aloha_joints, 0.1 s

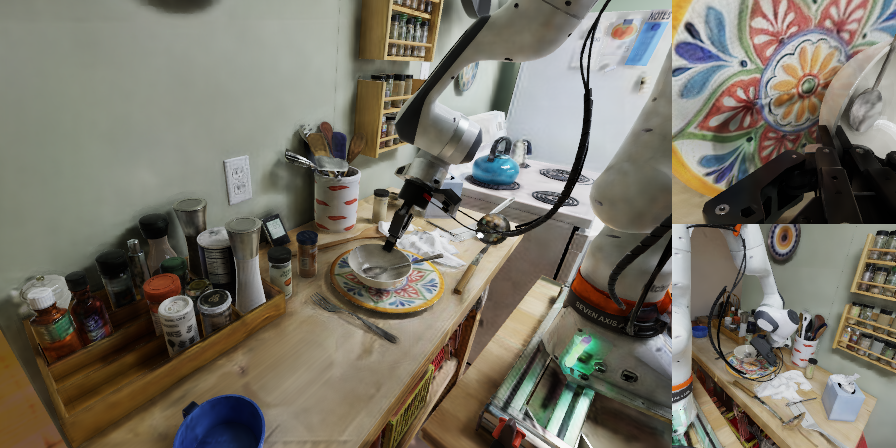R joints -15 0 14 -151 58 137 -71, 403 84 75, 3 56 -83, -34 78 52, 7. Camera 21 661 468, 63 -64 -45, -70 -71 4
[-0.269, 0.003, 0.238, -2.642, 1.014, 2.397, -1.243, 0.08]

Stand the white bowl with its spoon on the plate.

[-0.300, -0.053, 0.205, -2.664, 0.985, 2.385, -1.231, 0.00]
